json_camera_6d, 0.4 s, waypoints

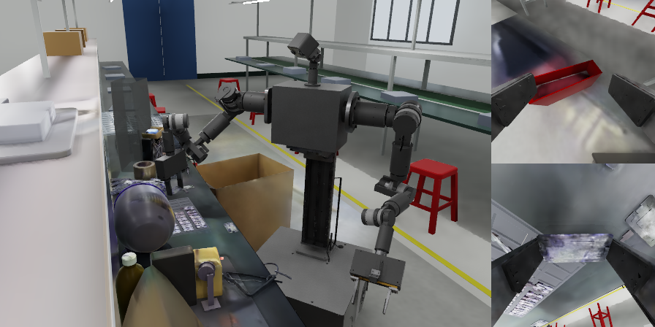R -309 111 1698, 6 94 34, 44 -33 83, 72. L 386 442 1211, -36 85 -39, -88 -16 46, 86. Base. Head -43 49. Camera 730, 0 -94 -34
{"right": {"position": [-0.309, 0.111, 1.698], "rotation": [-0.894, -0.096, 0.438, 0.444, -0.331, 0.833], "gripper": 0.072}, "left": {"position": [0.386, 0.442, 1.211], "rotation": [-0.325, -0.508, -0.798, -0.876, -0.156, 0.456], "gripper": 0.086}, "base": [0.000, 0.000, 0.000], "head": [-0.748, 0.849]}

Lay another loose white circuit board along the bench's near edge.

{"right": {"position": [-0.202, 0.114, 1.688], "rotation": [-0.985, 0.173, -0.014, -0.079, -0.371, 0.925], "gripper": 0.061}, "left": {"position": [0.386, 0.442, 1.210], "rotation": [-0.323, -0.509, -0.798, -0.877, -0.158, 0.455], "gripper": 0.086}, "base": [0.000, 0.000, 0.001], "head": [-0.748, 0.848]}
